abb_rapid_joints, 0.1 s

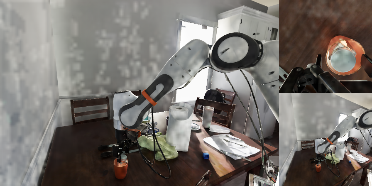R joints 2 31 10 -108 -8 138 5, 619 126 107, -2 -1 -100, -22 98 -1, 72. Camera 174 570 572, 61 -77 -20, -78 -62 3
MoveAbsJ [1.9,31.2,10.5,-107.6,-8.4,138.0,5.5], vmax, fine, tool0;
g_MoveTo 71.7;

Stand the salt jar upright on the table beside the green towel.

MoveAbsJ [1.8,31.3,10.3,-109.0,-8.4,141.1,5.6], vmax, fine, tool0;
g_MoveTo 72.3;
